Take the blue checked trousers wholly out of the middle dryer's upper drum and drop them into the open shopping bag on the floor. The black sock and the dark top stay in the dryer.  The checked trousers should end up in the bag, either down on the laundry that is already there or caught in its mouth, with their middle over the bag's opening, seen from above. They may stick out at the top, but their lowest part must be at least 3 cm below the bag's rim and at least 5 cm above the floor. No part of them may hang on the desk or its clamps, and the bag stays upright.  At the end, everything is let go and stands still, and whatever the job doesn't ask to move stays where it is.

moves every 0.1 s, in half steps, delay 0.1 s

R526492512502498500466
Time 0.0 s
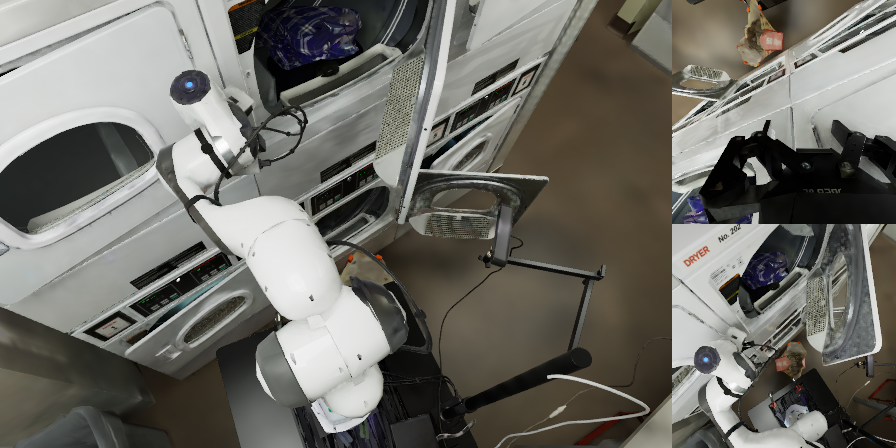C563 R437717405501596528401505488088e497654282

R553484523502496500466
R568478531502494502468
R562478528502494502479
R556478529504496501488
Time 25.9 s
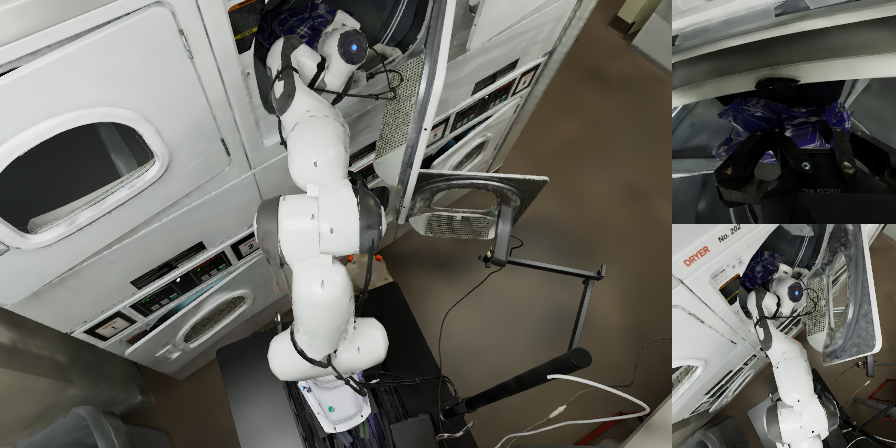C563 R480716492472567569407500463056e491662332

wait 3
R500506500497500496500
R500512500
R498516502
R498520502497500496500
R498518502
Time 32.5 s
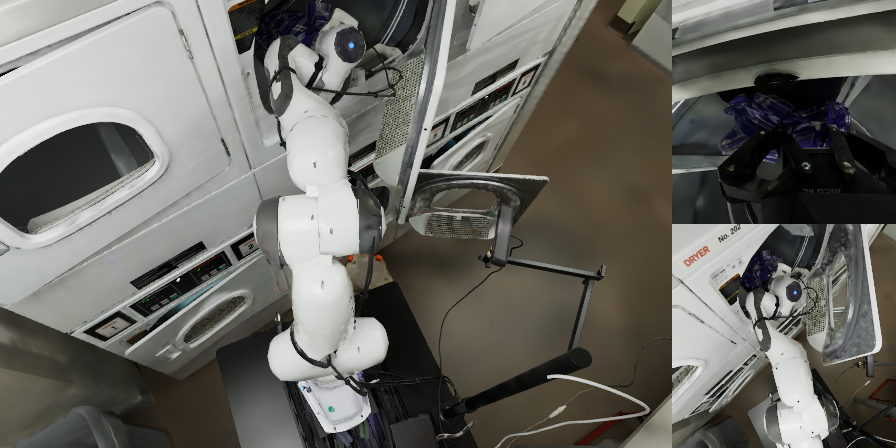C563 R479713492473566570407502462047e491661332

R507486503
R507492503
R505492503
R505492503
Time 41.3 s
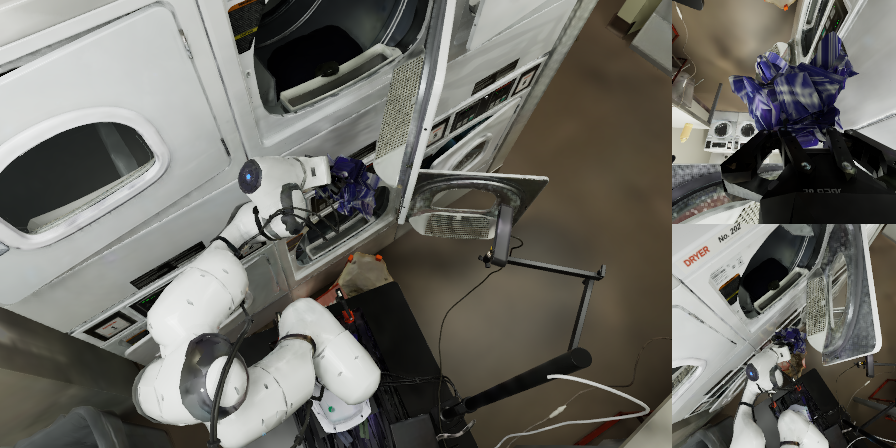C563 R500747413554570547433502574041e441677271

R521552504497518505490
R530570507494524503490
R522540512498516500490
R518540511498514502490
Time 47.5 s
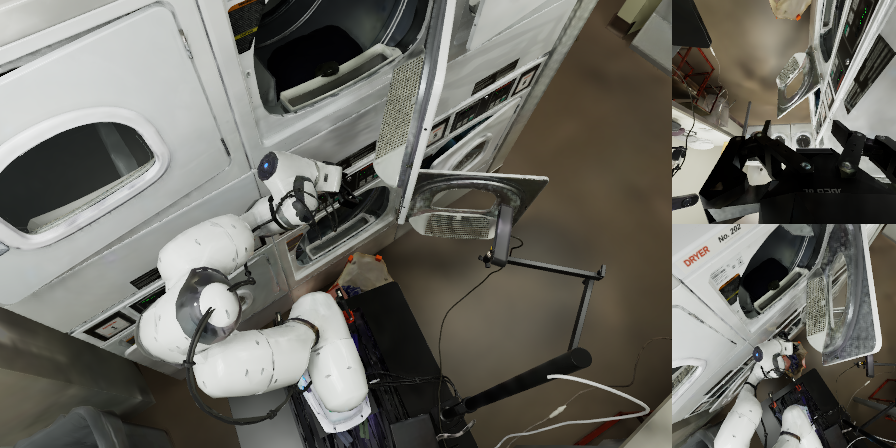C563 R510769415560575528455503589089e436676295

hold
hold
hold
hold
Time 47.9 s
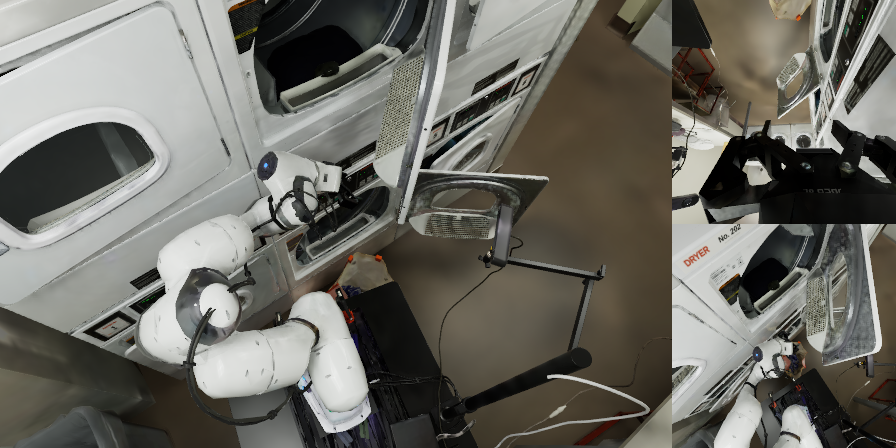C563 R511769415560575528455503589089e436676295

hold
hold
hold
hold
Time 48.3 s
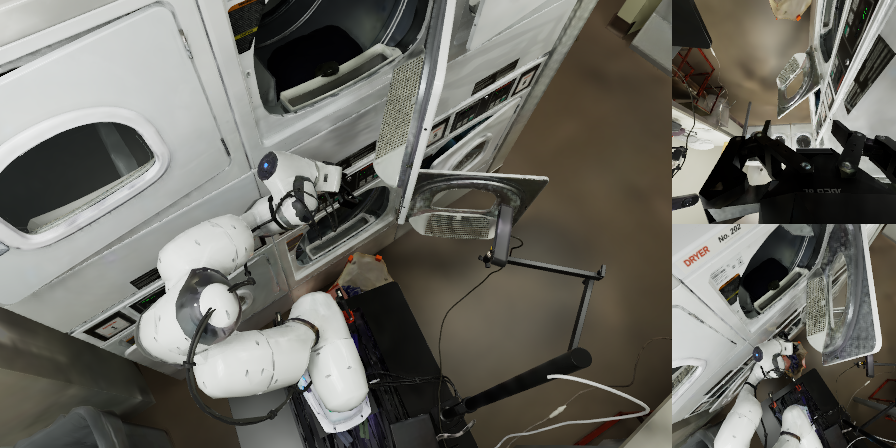C563 R511769415560575528455503589089e436676295

hold
hold
hold
hold
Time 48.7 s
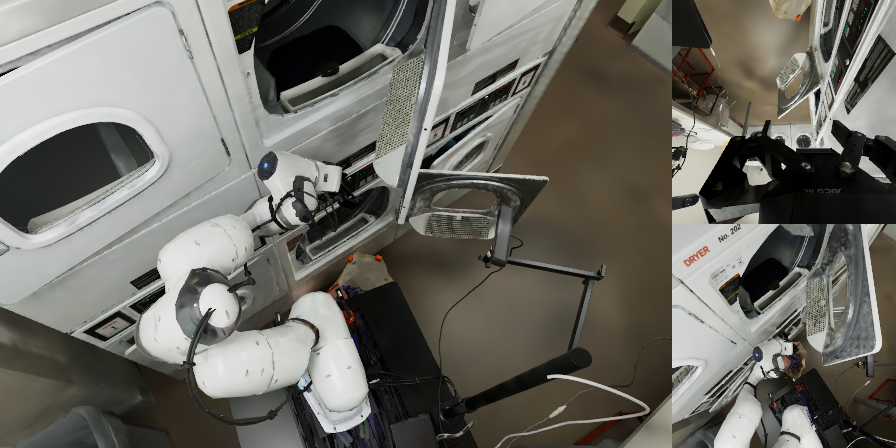C563 R511769415560575528455503589089e436676295

hold
hold
hold
hold
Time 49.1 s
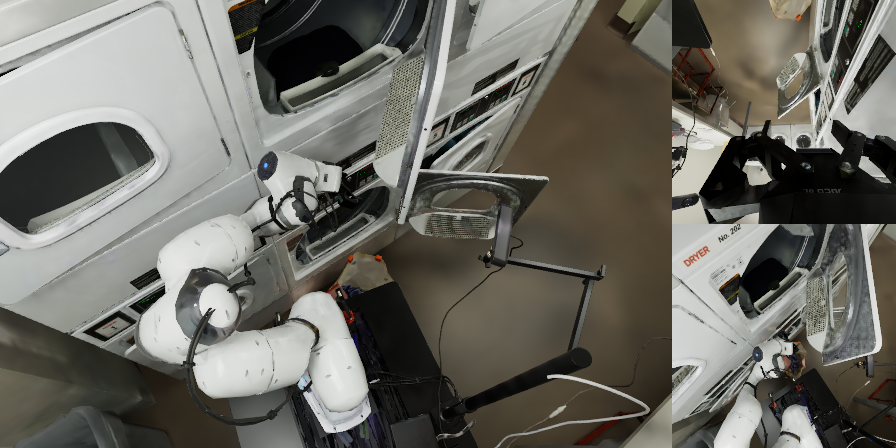C563 R511769415560575528455503589089e436676295

done
